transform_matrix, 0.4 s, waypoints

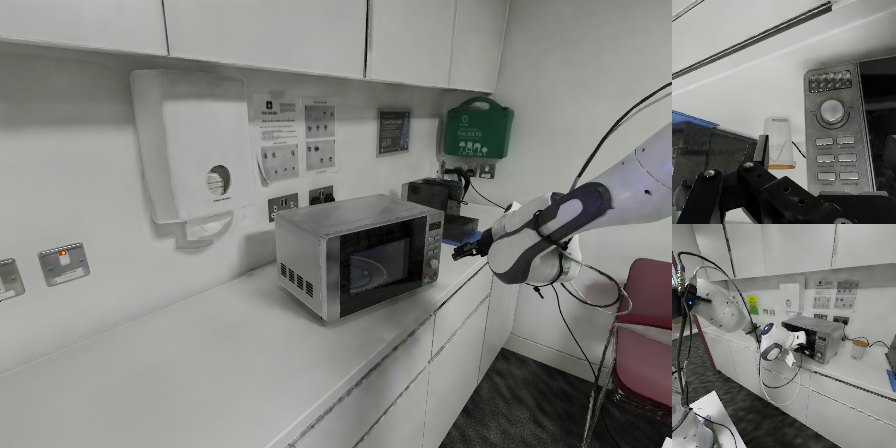R 634 -216 152, 73 -28 -62, 35 94 0, 87. Camera 139 644 537, 75 -59 -30, -62 -79 0
matrix: -0.581 0.354 0.732 0.634 0.220 0.935 -0.278 -0.216 -0.783 -0.001 -0.622 0.152; gripper: 0.087

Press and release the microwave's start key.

matrix: -0.578 0.356 0.734 0.636 0.222 0.934 -0.278 -0.216 -0.785 0.002 -0.620 0.152; gripper: 0.088
